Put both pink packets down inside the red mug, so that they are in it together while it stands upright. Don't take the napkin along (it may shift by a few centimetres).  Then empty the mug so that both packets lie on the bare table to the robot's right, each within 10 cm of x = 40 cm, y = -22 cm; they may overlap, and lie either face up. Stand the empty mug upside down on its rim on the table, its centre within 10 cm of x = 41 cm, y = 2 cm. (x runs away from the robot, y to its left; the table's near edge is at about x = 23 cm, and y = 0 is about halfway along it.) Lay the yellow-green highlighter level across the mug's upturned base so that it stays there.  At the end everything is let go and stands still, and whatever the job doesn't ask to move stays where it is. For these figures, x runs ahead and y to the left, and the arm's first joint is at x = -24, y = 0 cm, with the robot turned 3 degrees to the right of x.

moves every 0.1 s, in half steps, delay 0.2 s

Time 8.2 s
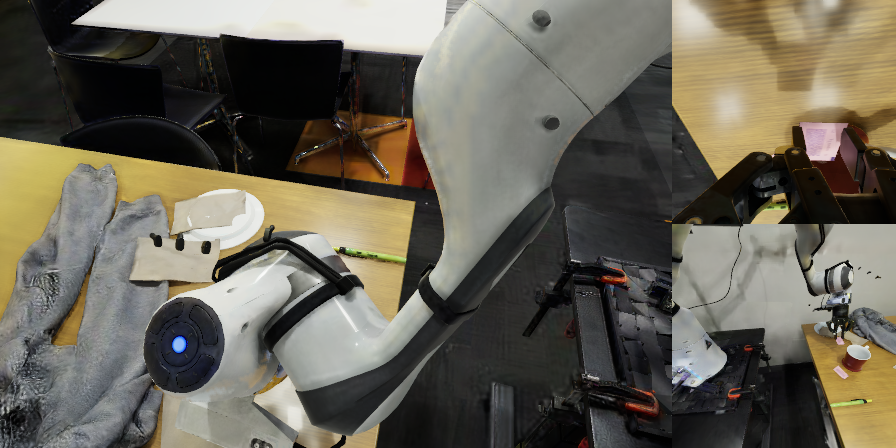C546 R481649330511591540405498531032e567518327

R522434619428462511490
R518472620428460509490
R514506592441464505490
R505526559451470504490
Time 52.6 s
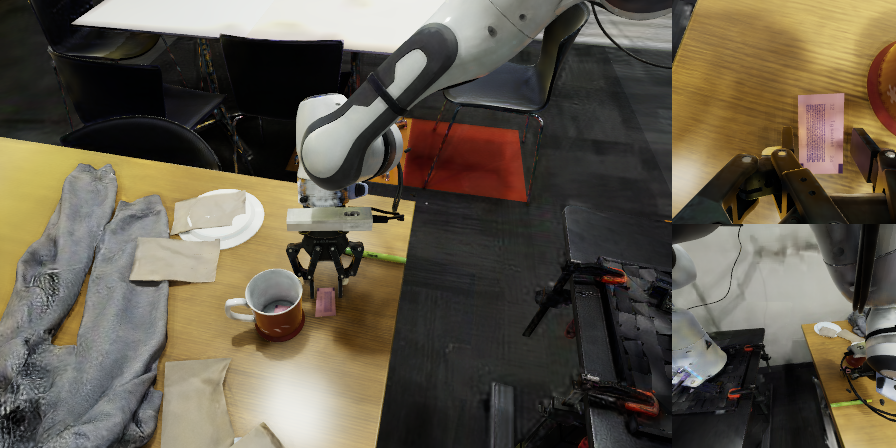C546 R494668368502587450400500496047e579532377

R495514504
R495512504
R495512504
R493512504
R493510506
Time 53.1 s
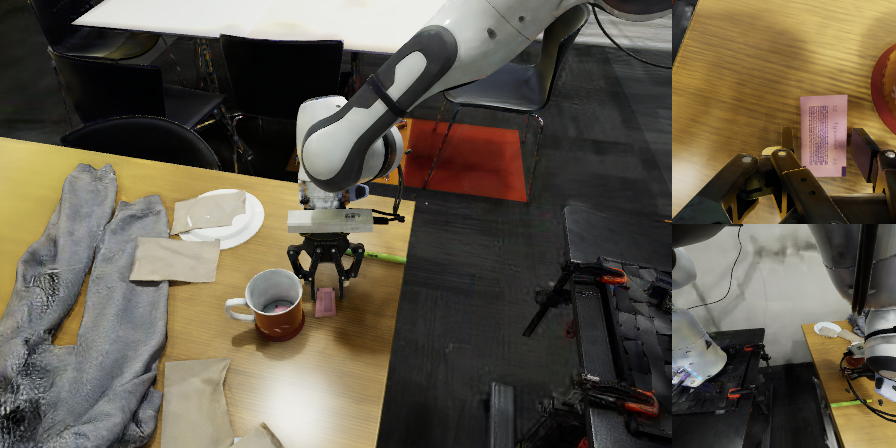C546 R494669368502587450400500495047e579533377

R493508506
R495506504
R497504503
R498504501
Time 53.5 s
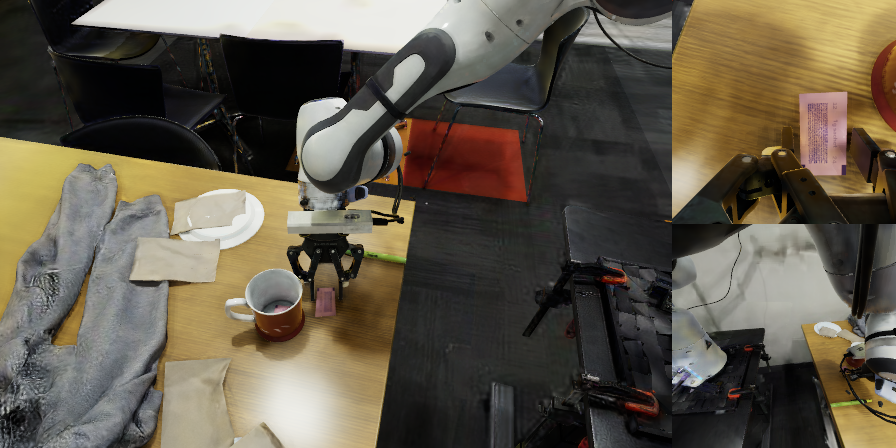C546 R494670368502586450400500496047e579534378

R498504501
R500504500
R500504500
R500504500
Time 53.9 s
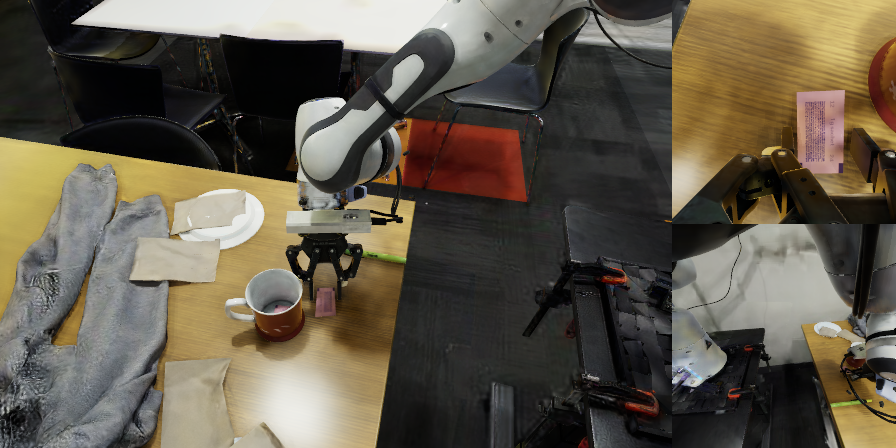C546 R494670368502587450400500496047e579534378

R500504500
R500504500
R500504500
R500504500
R500504500500500500460
R500504500500500500460
R500504500500500500460
R501506498500500500467
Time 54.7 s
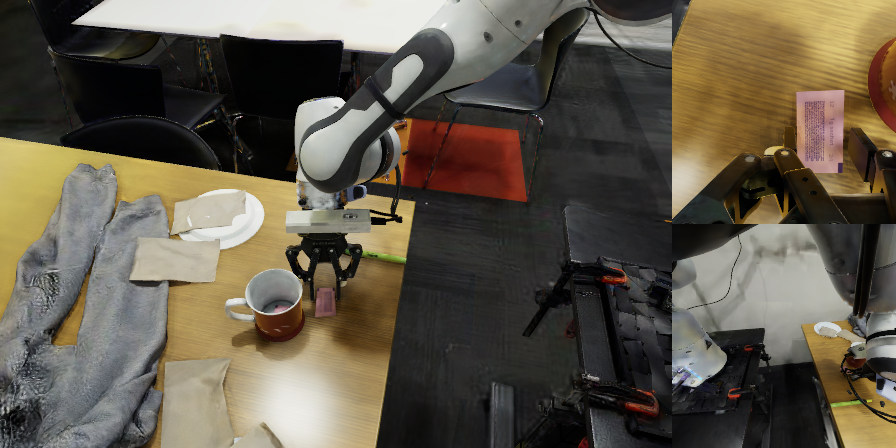C546 R493670368502587450400500495044e579534377

R501508498500500500468
R501508498500500500468
R501508498500500500468
R501508498
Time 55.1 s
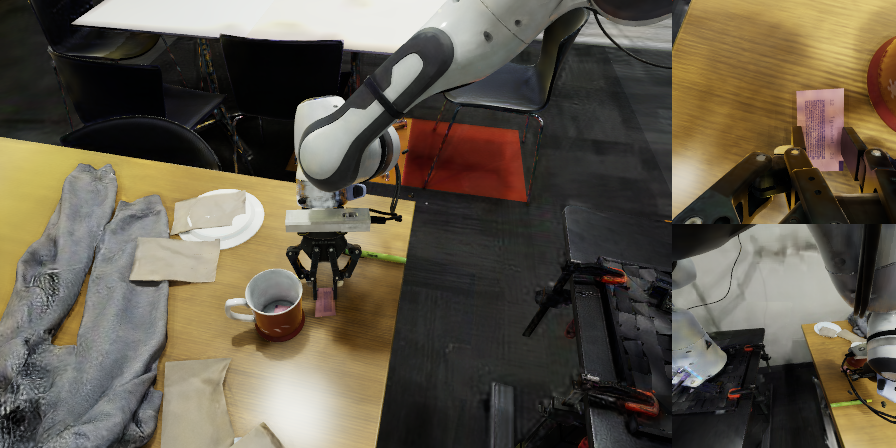C546 R493669369502587450400500495032e579534377

R501508498
R501508498
R501506498
R501508498
R501506498
R501508498
R501508498
R501508498
R501506498
R501508498
R501508498
R501508498
R501508498
R501506498
R501508498
R501508498
R501508498
R501506498
R501502498
R501498498
R501490498
R501484498
R501484498
R501484498
R501484498
R502484499
R502484499
R502484499
R503486497
R505488496
R508492493
R508496493
R509498495
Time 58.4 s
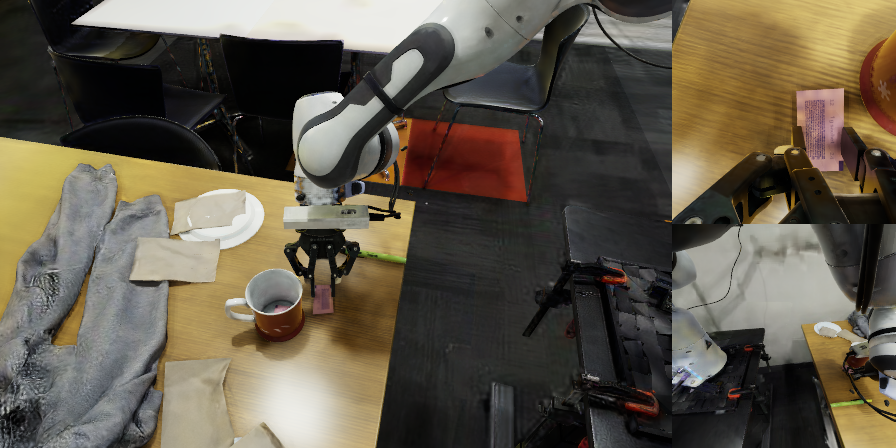C546 R492668369502587451400499495032e579533377

R506498498
hold
hold
hold
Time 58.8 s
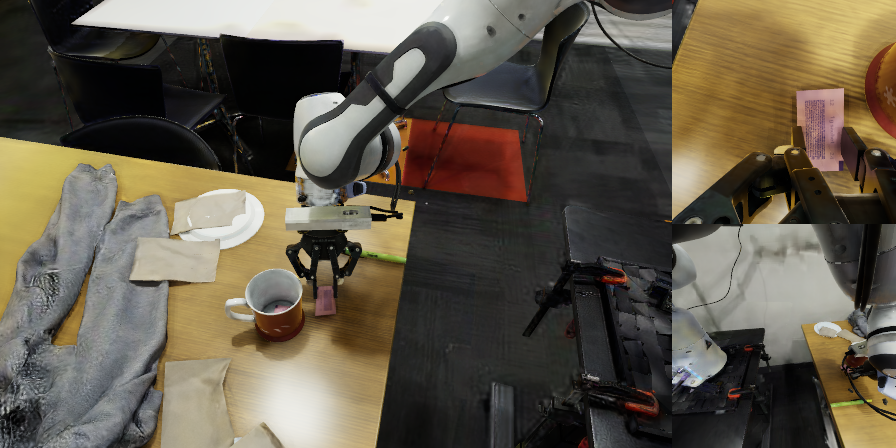C546 R494668368503587451400500494032e579532377

hold
hold
hold
hold
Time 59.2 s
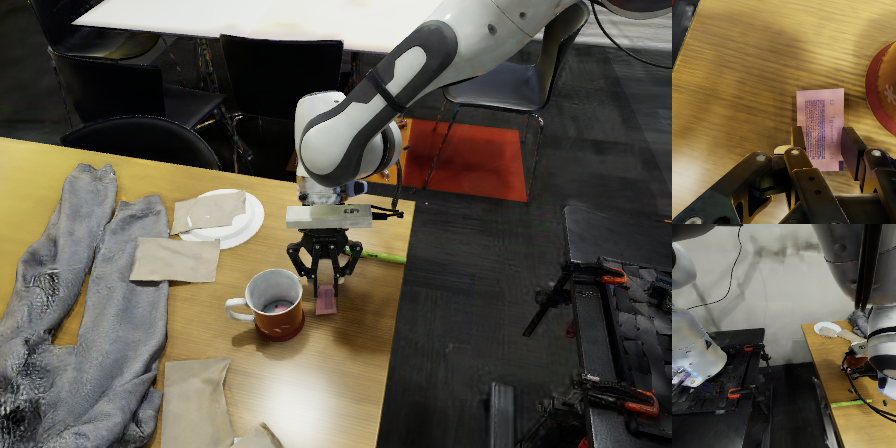C546 R494667368502587450400500495032e580532377

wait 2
R500478500
R498452501
R498420499
R500394500
R501374498504500501490
R501364498508500500490
R500358494515502500490
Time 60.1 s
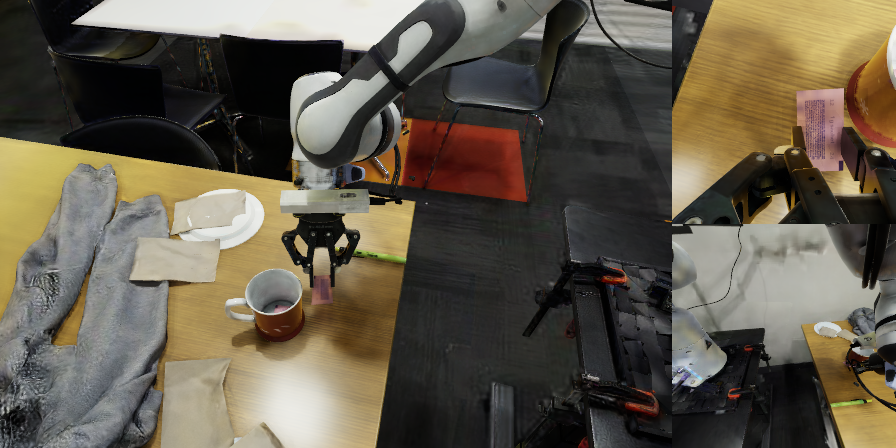C546 R492657368502586450400500496032e582526376

R497356490518502499490
R486362481531504499490
R476368476541504498490
R456418463564506498490
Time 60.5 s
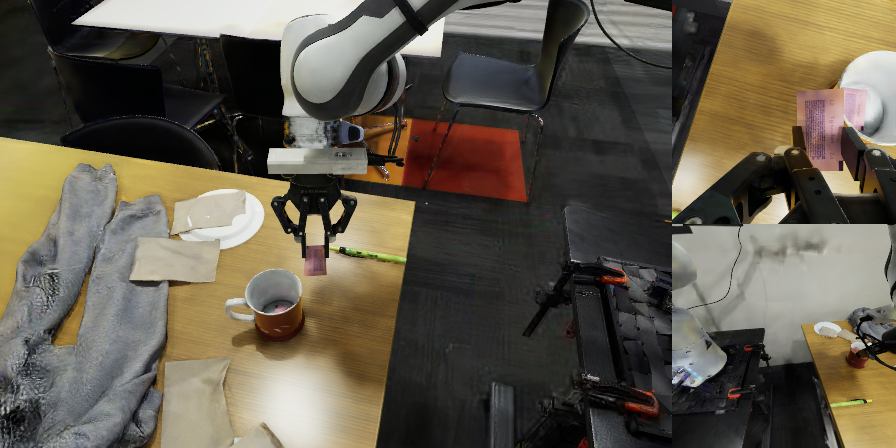C546 R490638368501588453400499496032e586514372

R438464458581508499490e466452362
R427532457585508500490e437496364
R422580456582508501490
R436598473563506502490
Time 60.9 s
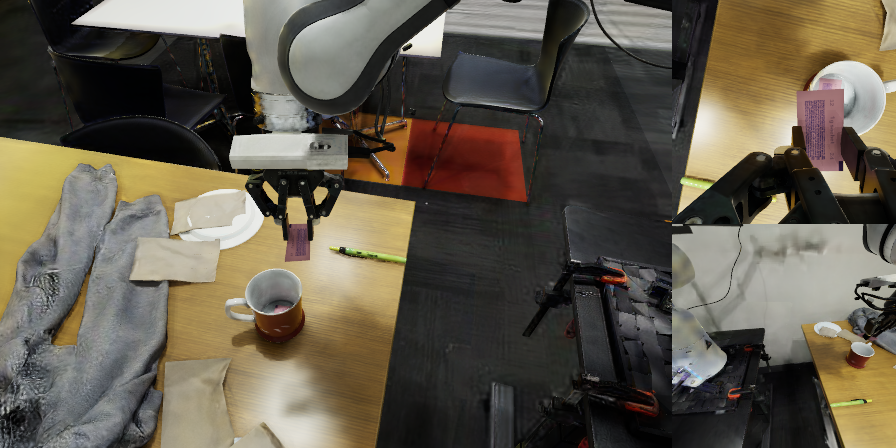C546 R483622362502598482400502501032e586502356

R444600494545502504490
R452572514526500505490
R457544525514498506490
R461520524508498506490
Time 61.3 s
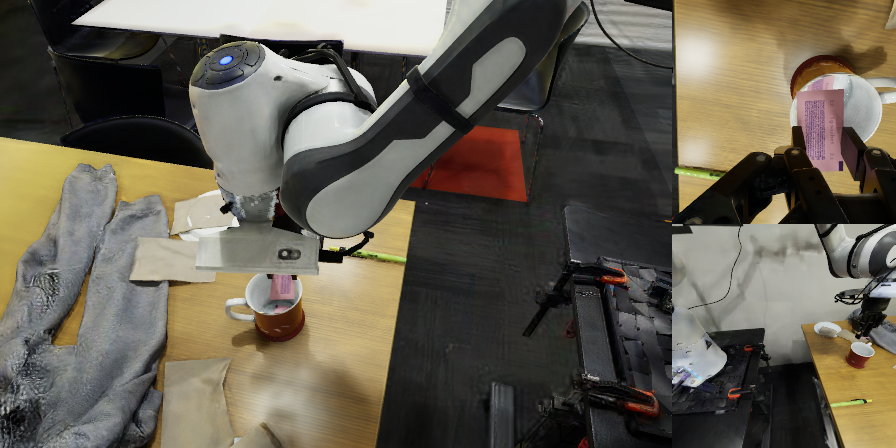C546 R478633353504599512400504506032e577505341

R463508517506496507490
R467506510506494507490
R470508505506494505490
R476512503505496503490
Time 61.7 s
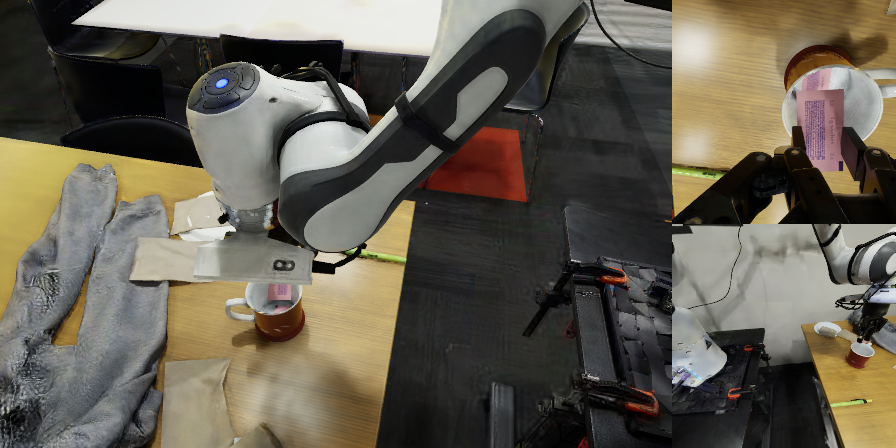C546 R477636356504599515400503507032e575508340

R484512501
R489508499
R494504500
hold
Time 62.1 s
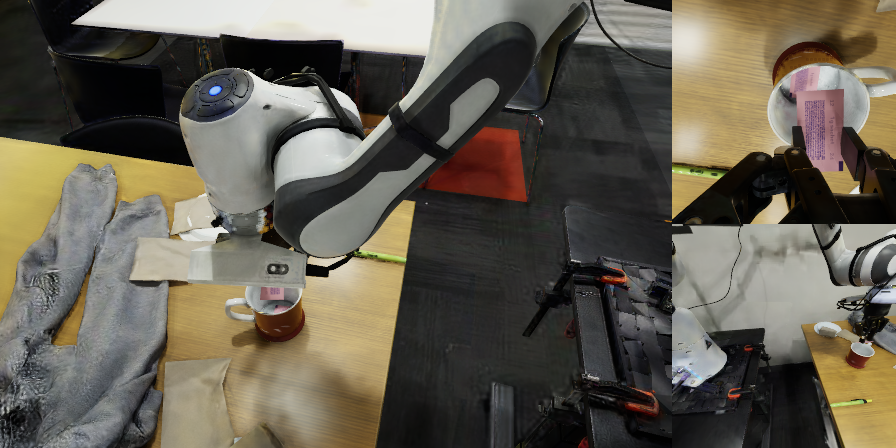C546 R474637356502598517400501505032e574509340

R501496502
R504496501
R504496501
R506498500
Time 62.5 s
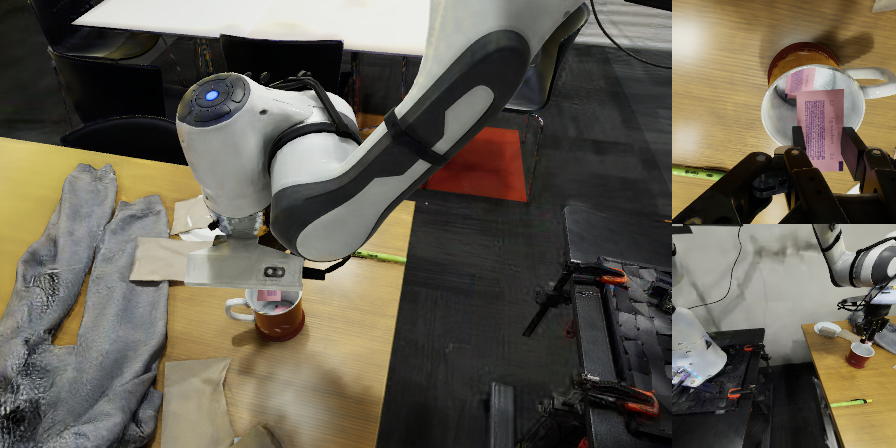C546 R473637356502598518400501505032e573511340

R506498498
R506498498
R506498498
R506498498
R501512504
R498528507
R496544509
R496556507
R492562507
R488564503
R486546502
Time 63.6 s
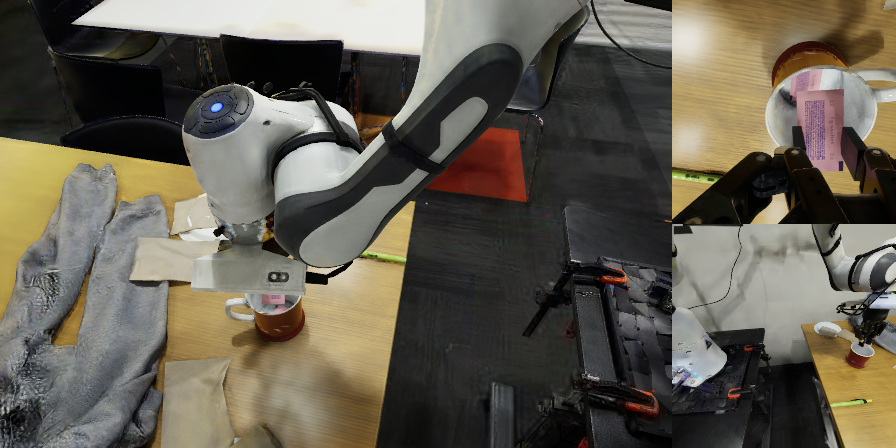C546 R474641357503598518400502505032e572512340

R484542503
R482536503
R482536503
R484530503
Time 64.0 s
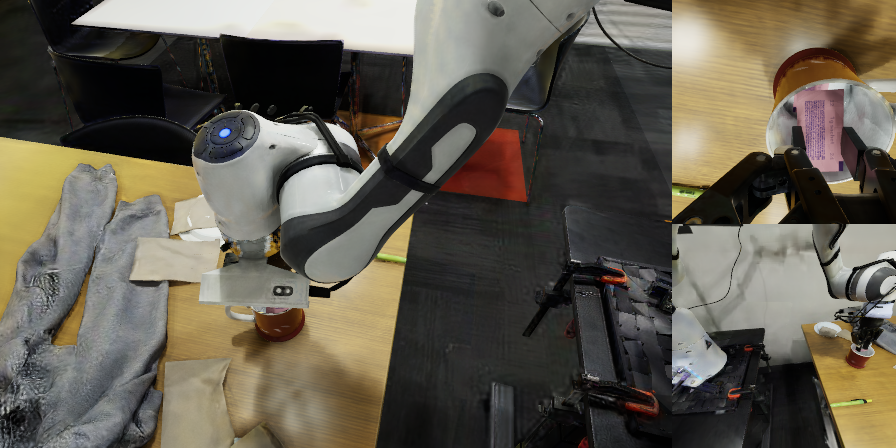C546 R475649357503598517400502505032e569516341

R486528502
R488526501
R490526501
R492526500
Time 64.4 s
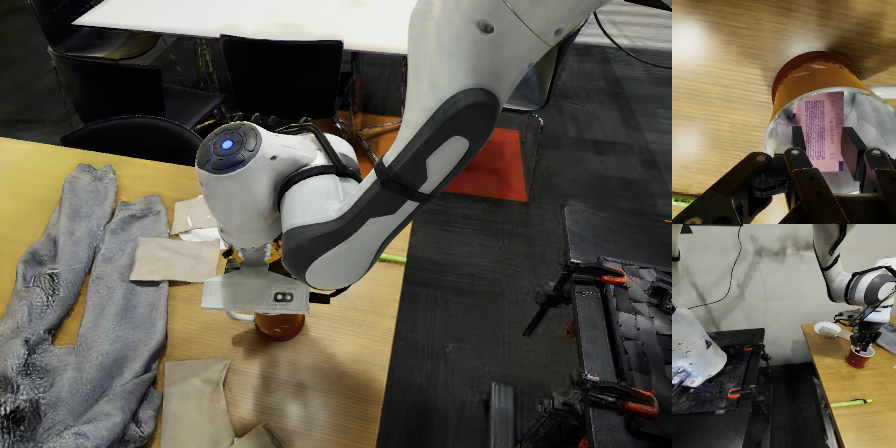C546 R474652358503598517400502505032e568518341

R492526500
R492520500
R490516501
R490510501
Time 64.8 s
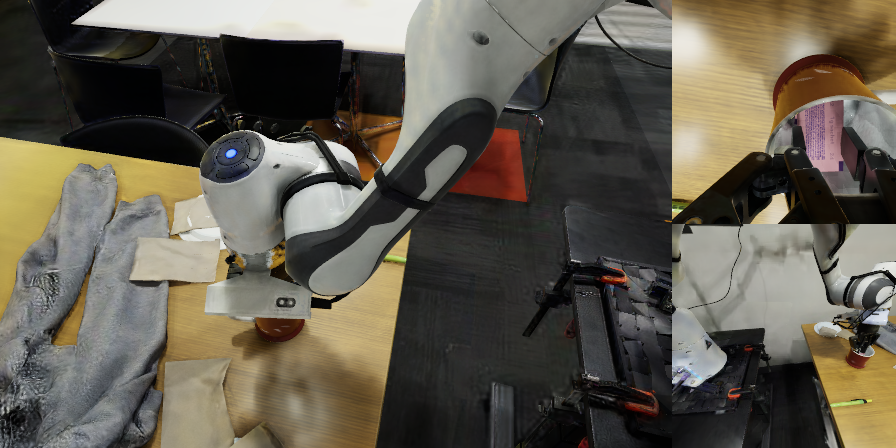C546 R475655357503598517400502505032e568519341

R488508501
R488508501
R488508501
R490508501
R492506500
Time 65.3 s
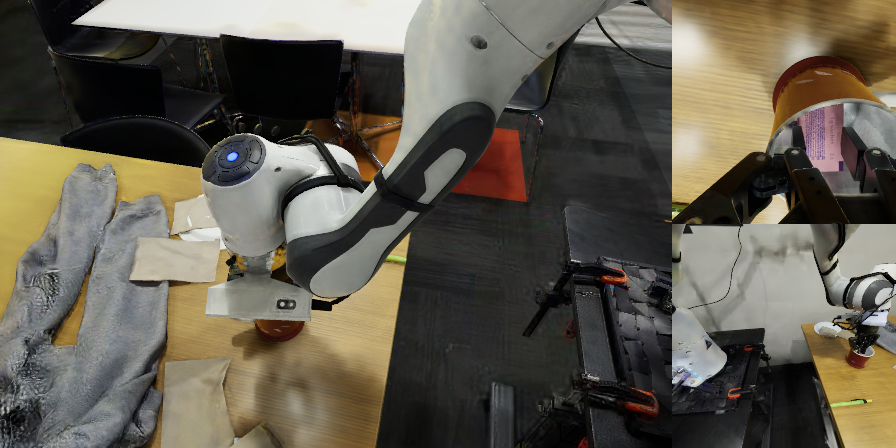C546 R475656357502598517400502505032e567520341

R496504501
hold
hold
hold
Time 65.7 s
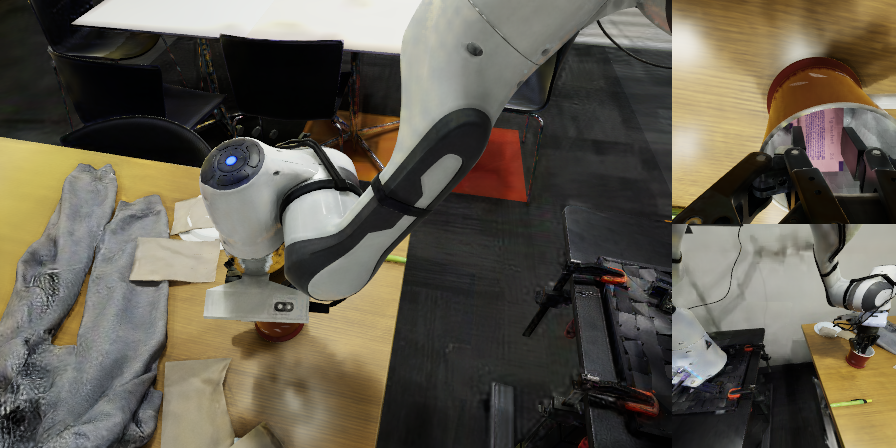C546 R474657357502598518400501505032e567521341

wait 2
R502498499498500501514
R502498499498500501508
R502498499500500500508
hold
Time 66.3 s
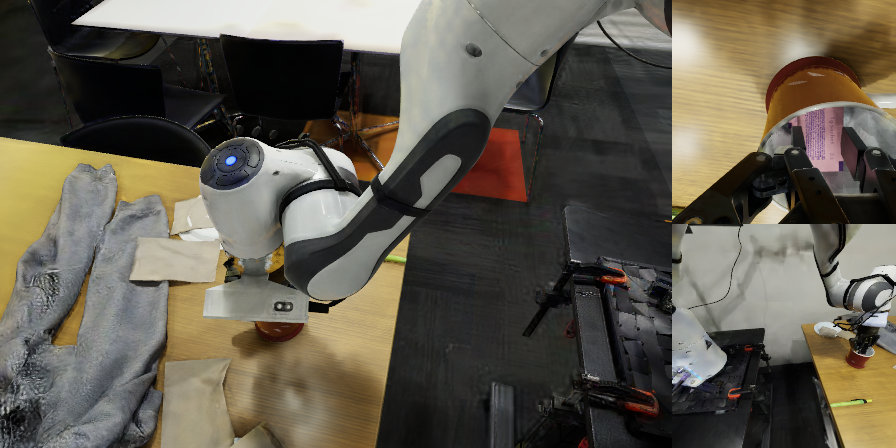C546 R473657358502598518400501505036e567521341

R502480499
R502464499
R502436499
R506414498
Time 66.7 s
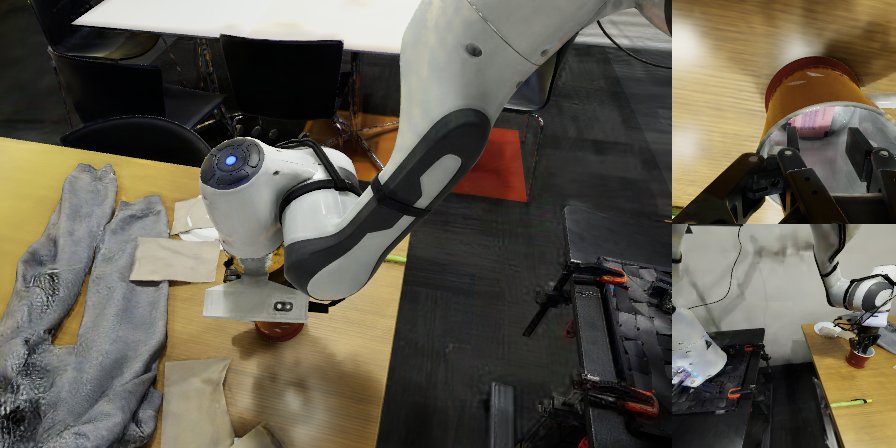C546 R473656358501598518400500505040e567521341

R515416510475502499508
R524428518452504500508
R532454530427504501515
R533474542415504502509
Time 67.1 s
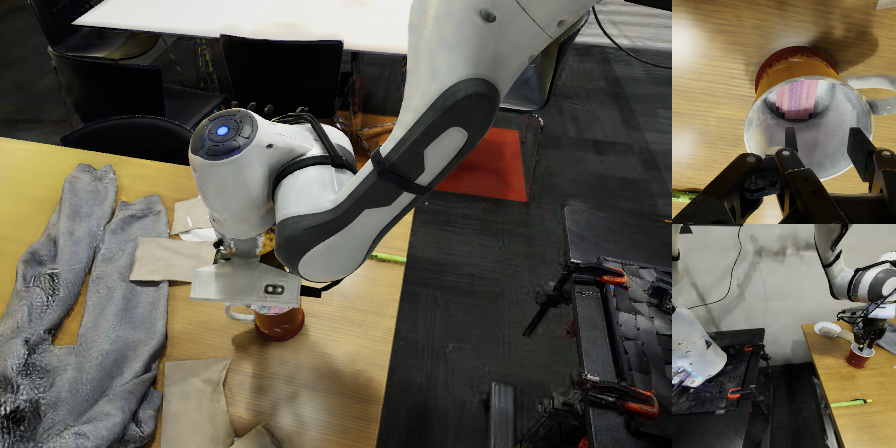C546 R471648358499598517400498506042e569517341

R528492540410502506515
R517502530409502510508
R501510518406502513515
R489514514405504516509
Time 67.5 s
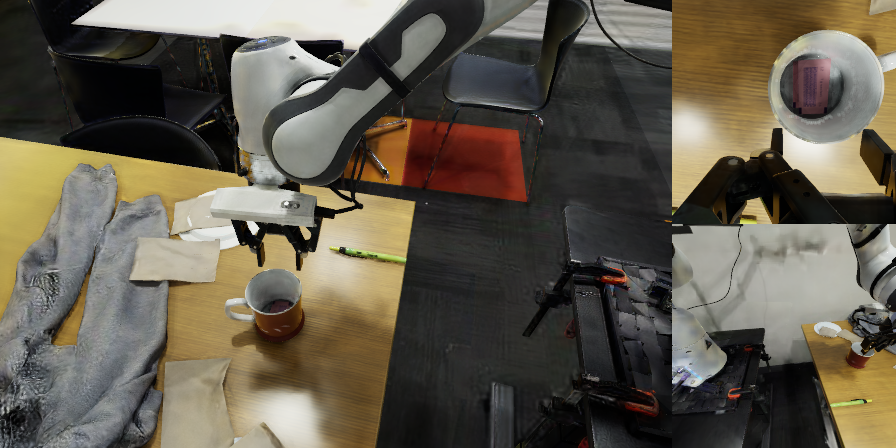C546 R475643366499598481401501512060e576516359

R481516512406504519515e512658599
R475514514406506521508e507680579
R471512507419506522510
R468510499431506520500
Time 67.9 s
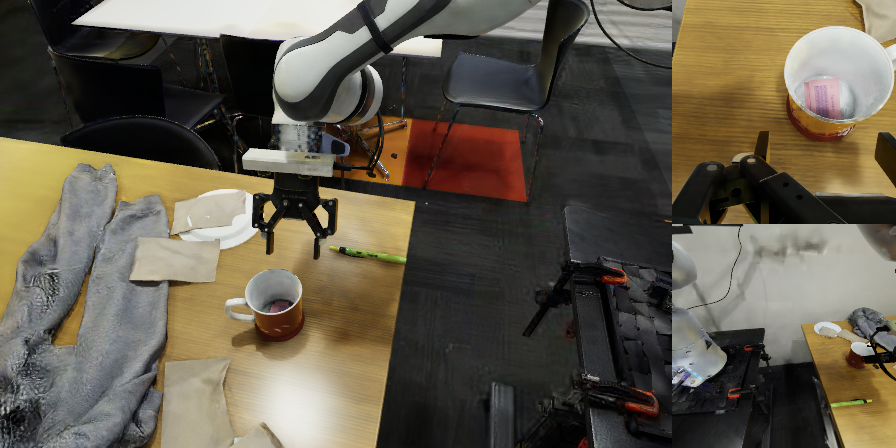C546 R480646371493578437401504515081e582532379

R467502493455504517500
R469492493472502512500
R471482492484500511500
R475472493490498509500
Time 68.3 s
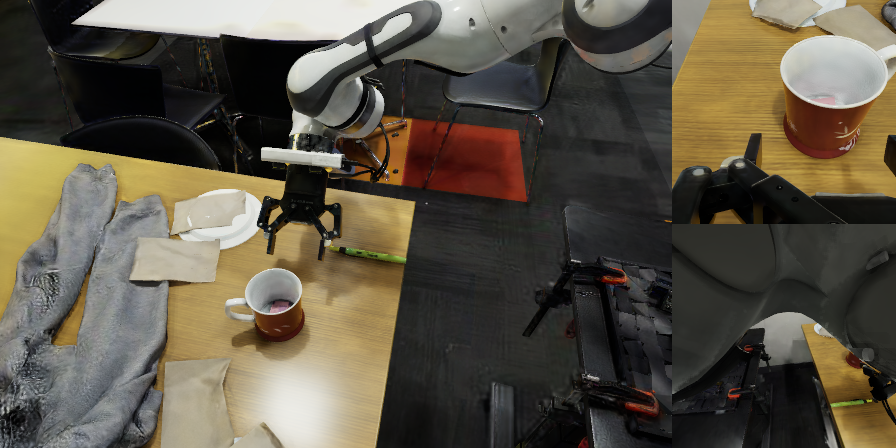C546 R480651372487555418402503518088e583550386

R481472493492498509500
R486476494493498506500
R490486495495498506500
R494494495
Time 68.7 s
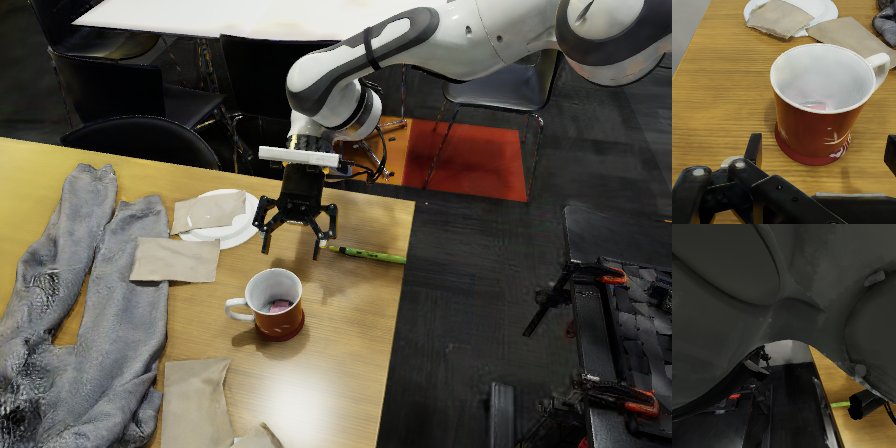C546 R478649372485552416402502518088e582554385

hold
hold
hold
hold
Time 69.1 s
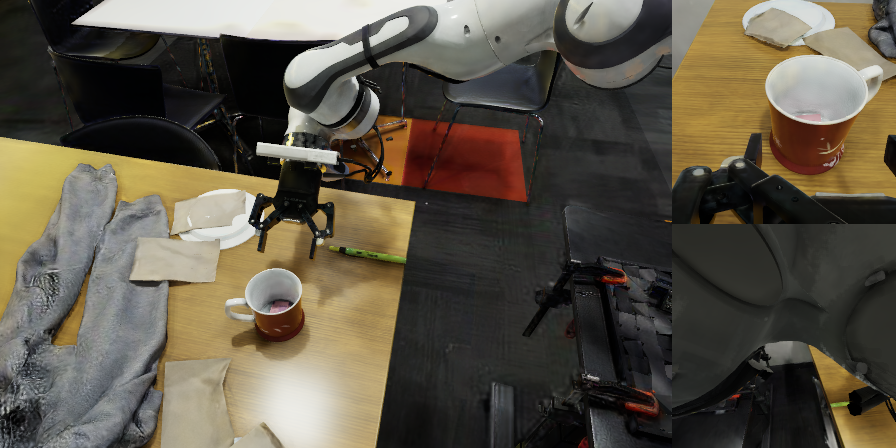C546 R476647371485550415402500517088e582555385

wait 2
R497512490
R492524481500504500500
R491536469
R489544464502506499500
R488544460502506499500
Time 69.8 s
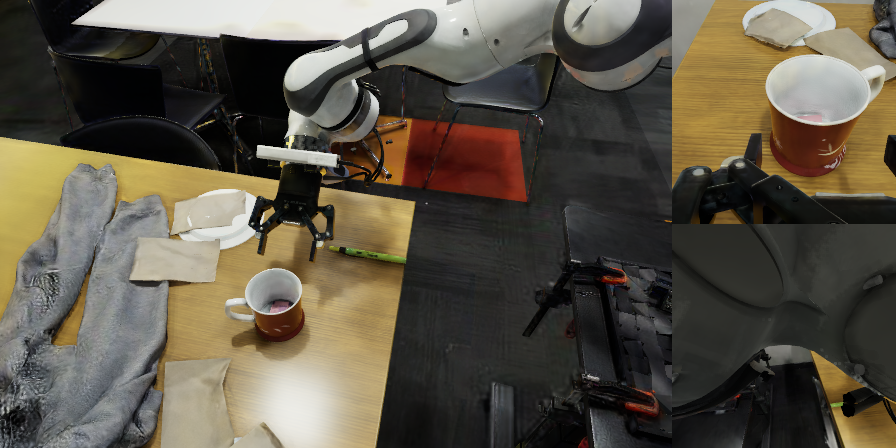C546 R476649370485550414402500518088e581556385

R490538459502506499500
R491530461
R492526465
R492522467
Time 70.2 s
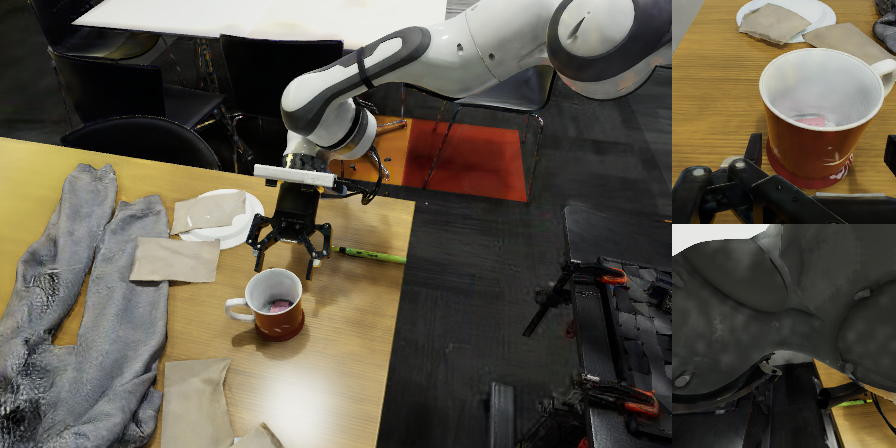C546 R474654364484549414402501519088e580558383

R493520469
R493520469
R493518471
R497516474
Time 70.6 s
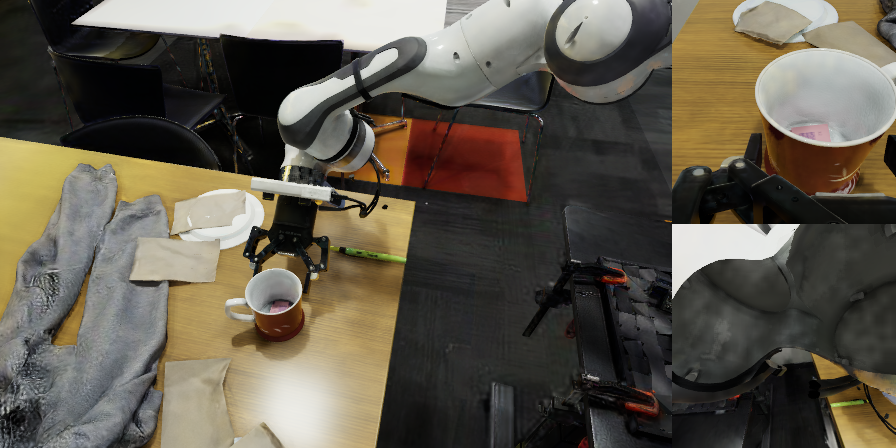C546 R474657360484549414402501519088e579559382

R500514477
R500510485
R501508489
R500504494
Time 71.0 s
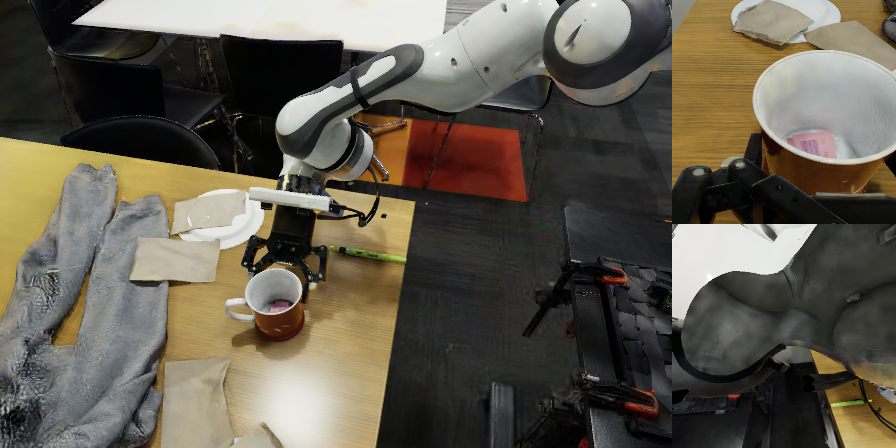C546 R473659356484549414402501519088e579559382

R499504496
R499504496
R499504496
R501502496
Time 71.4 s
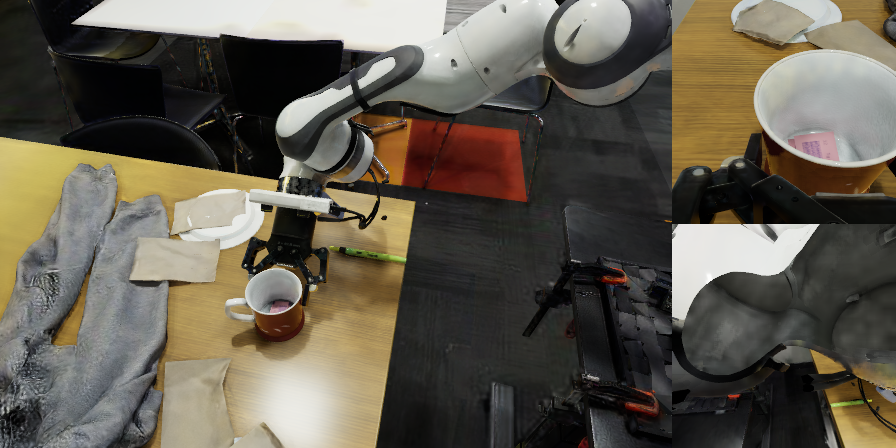C546 R473660356484549414402501519088e579559382

R503498497
R504496499
R505494503
R506492505
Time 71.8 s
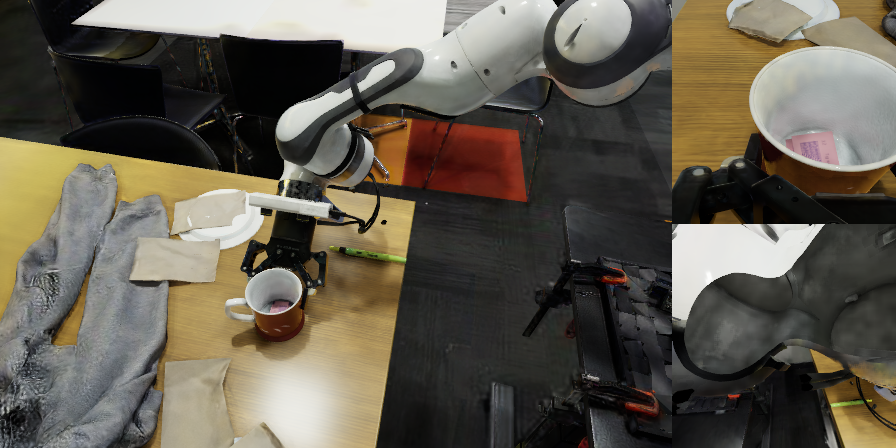C546 R473661355482550415402500521088e579559381

R503494503
R502496501
hold
hold
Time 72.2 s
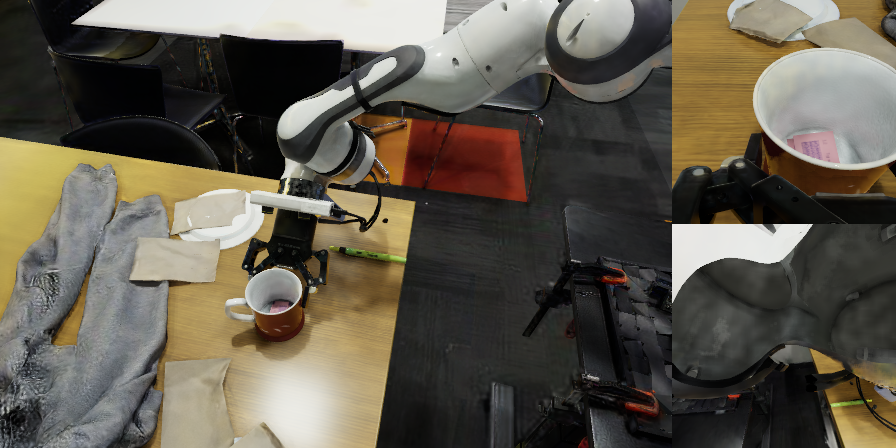C546 R473660356482550415402500521088e579558382

hold
hold
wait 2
R498500501500500500460
R498500501500500500460
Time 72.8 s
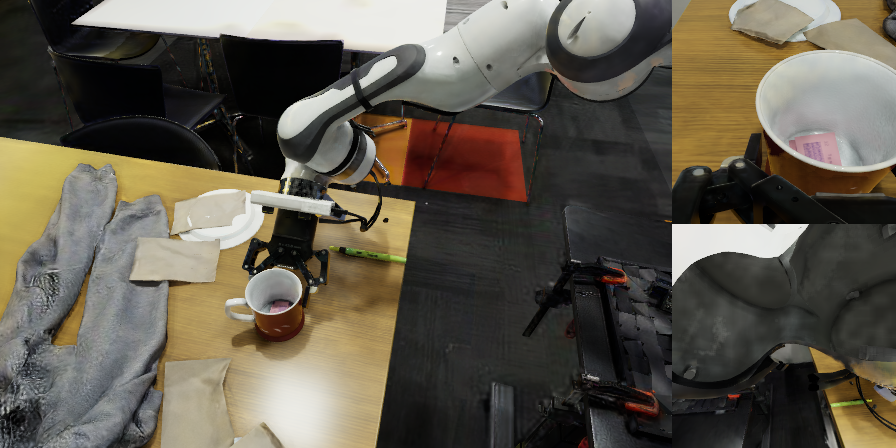C546 R473660355482550415402501521088e579557382

R498500501500500500460
R500500500500500500460
R500482500502500499460
R501462502504500499460
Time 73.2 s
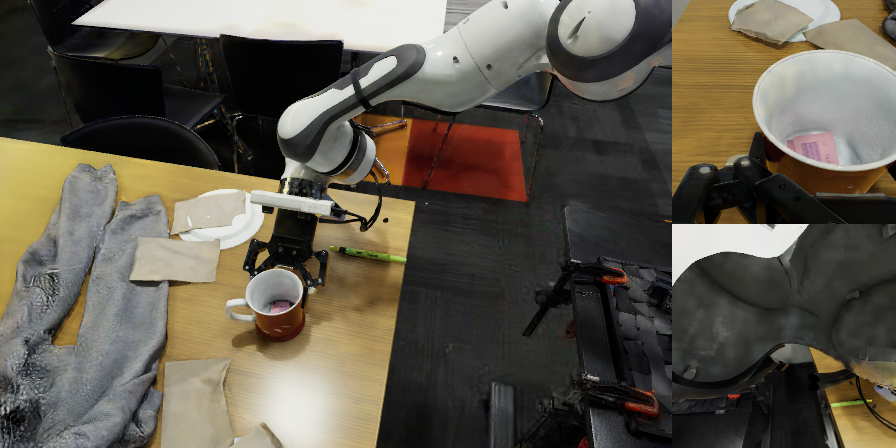C546 R473660355482550415402500521084e579557382

R504440513522496496490
R507420525540494493490
R517426537557492487490
R527440542567490480490
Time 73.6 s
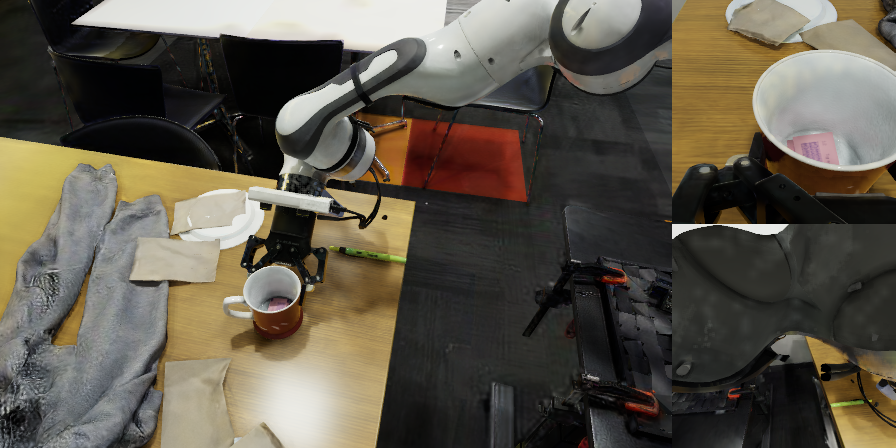C546 R472657356482553417402498521084e579553382

R533458540573488479490
R535472540575488480490
R533482540576488482490
R531484543575490484490
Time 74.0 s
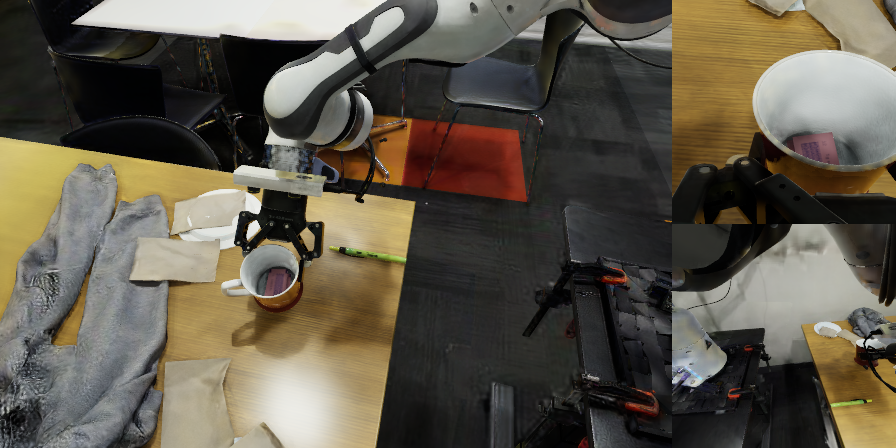C546 R473649362488576436401497515084e578535377

R528486546574490489490
R527486548574490491490
R527488548575490493490e485434398
R524490547573490493490e484444394
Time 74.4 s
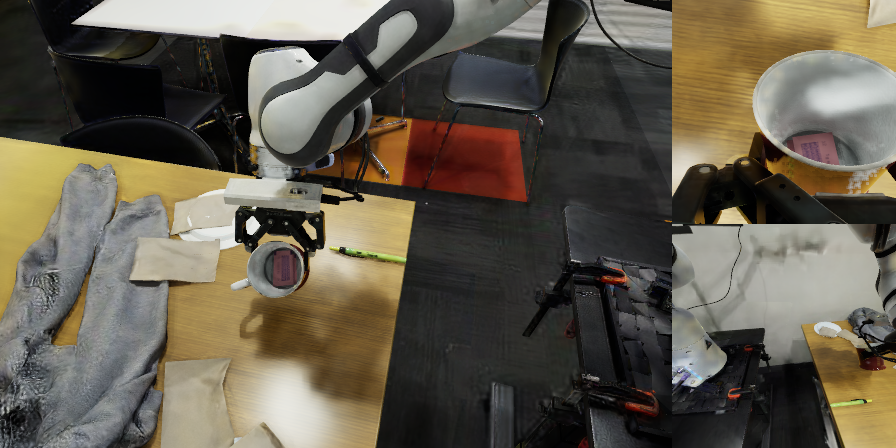C546 R475649368497594467400499507084e575523365

R522492546574490495490
R519494544572490498490
R516498541569490501490
R516500539563490502490
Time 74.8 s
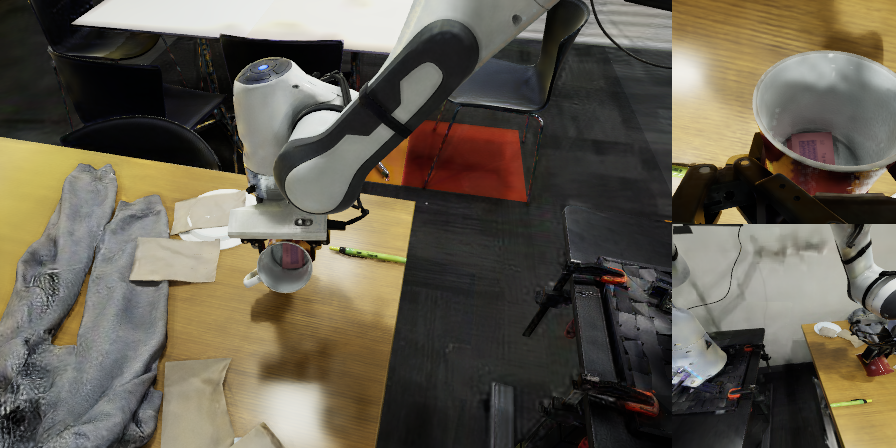C546 R478650375501600499400501501084e572517352

R513502536556492505490
R510504533549492504490
R504520528541494505490
R500538523535494504490
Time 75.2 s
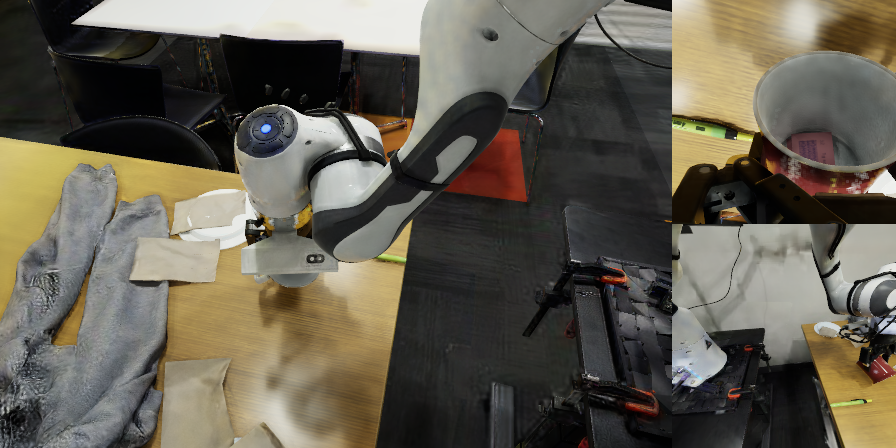C546 R480651381500594534400501496084e569516337

R496548516522496504490
R493550510513496502490
R488538510509496502490
R483526511507498502490
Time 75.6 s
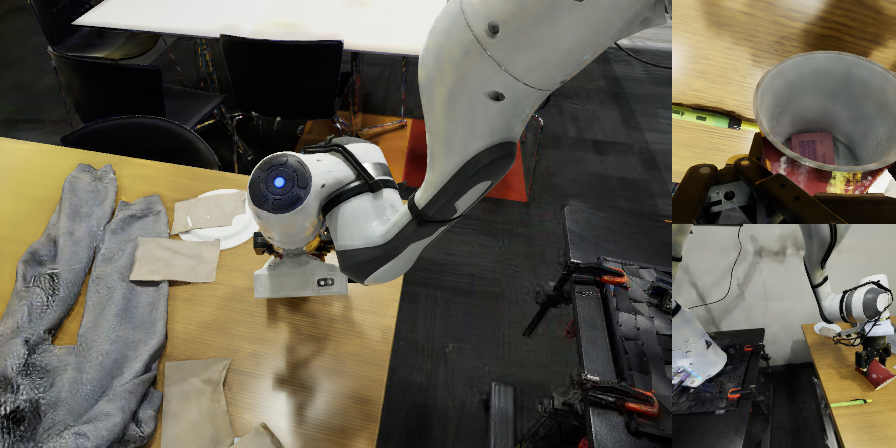C546 R483656383498588547400501494084e566519330

R478512511507498504490
R477506507507498504490
R479502506507498502490
R480502504507496502490
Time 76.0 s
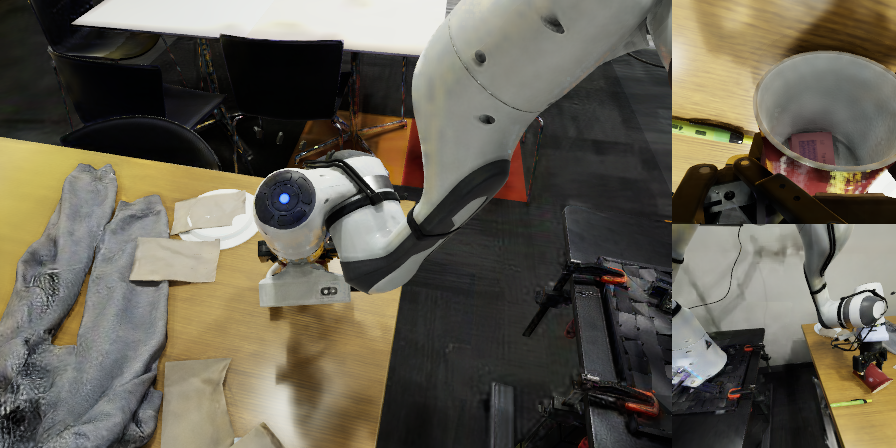C546 R483660384499588548400502494084e565522329

R483502505507496502490
R483502505505498503490
R487502504
R488502503
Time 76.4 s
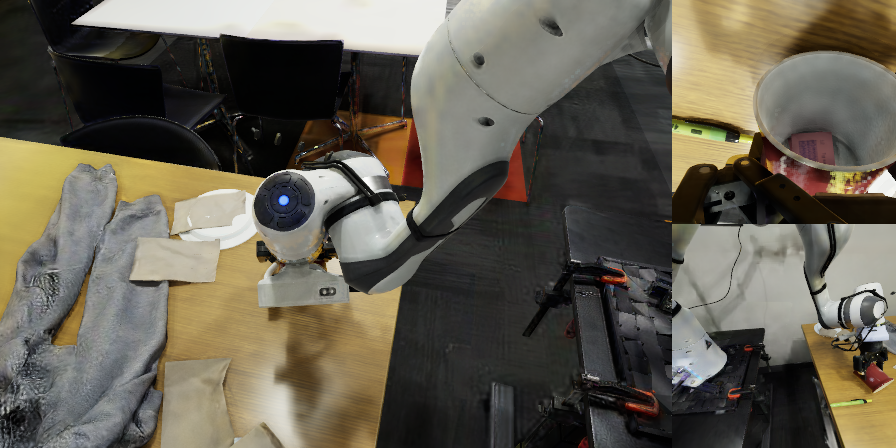C546 R483660384498588548400501493084e565523329

R494502502
hold
hold
hold
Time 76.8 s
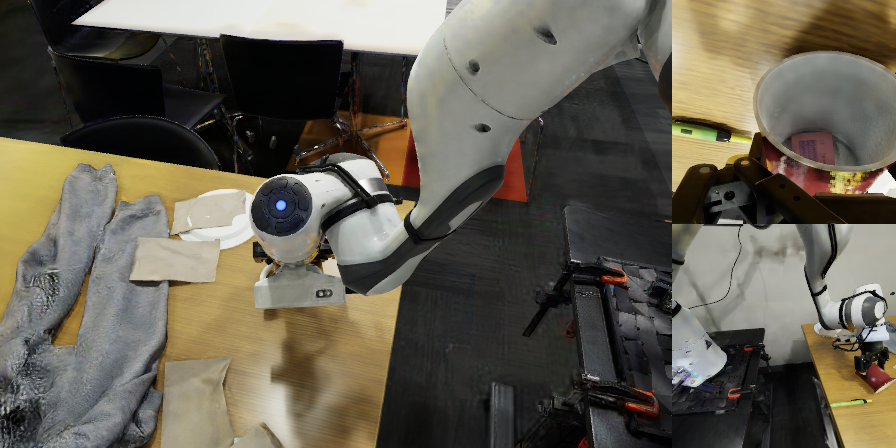C546 R481660384497587550400500493084e564524329

hold
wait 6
R502498499500500500514
R502496499500500500505
R502486499499500498505
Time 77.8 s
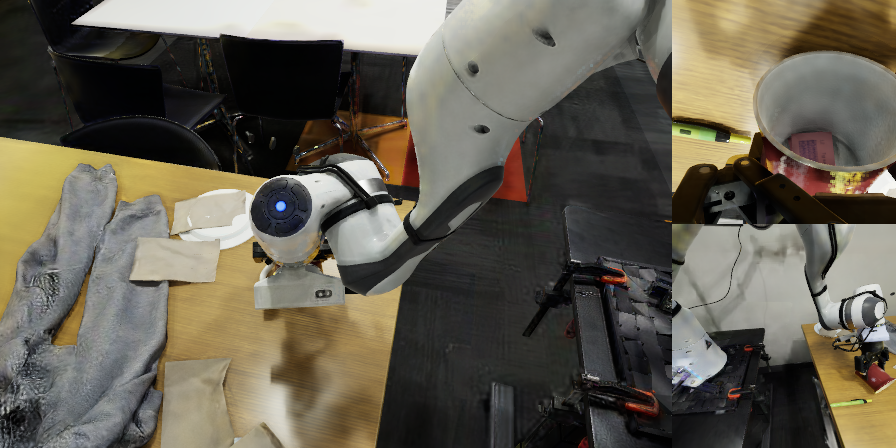C546 R481660384497587550400500493084e564524329

R504474499498500499500
R507464496482500497500
R513458496469500494500
R519470494445498491500
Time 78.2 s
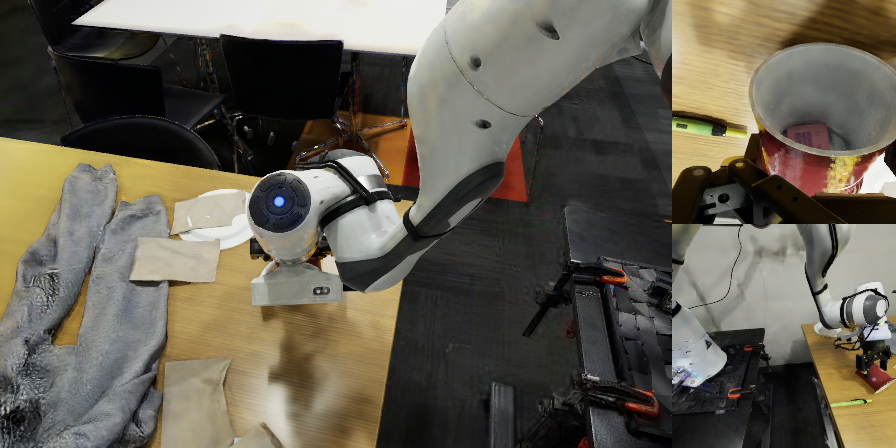C546 R479658385495587550400499493088e565523330

R519482494431498491500
R517492493420496490500
R508498493417496493500
R497502488415496494500
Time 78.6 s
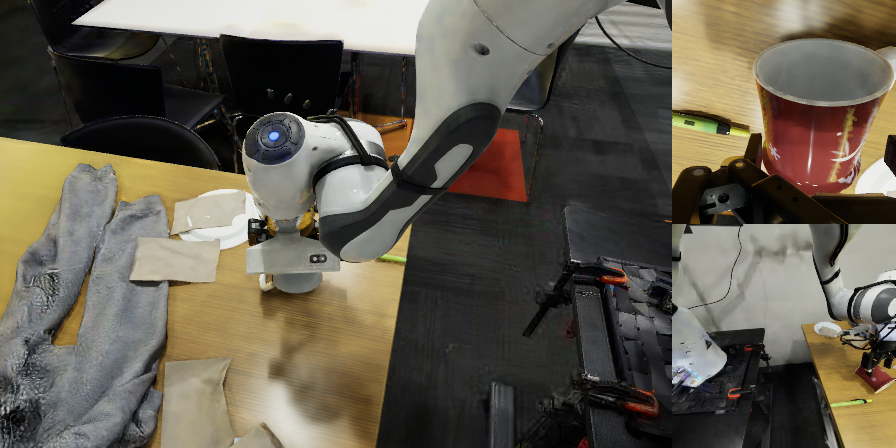C546 R480654384498594534400500494088e568518340

R489504483413496496500
R479510479414496498500
R473516479413496501500
R471522479411496501500
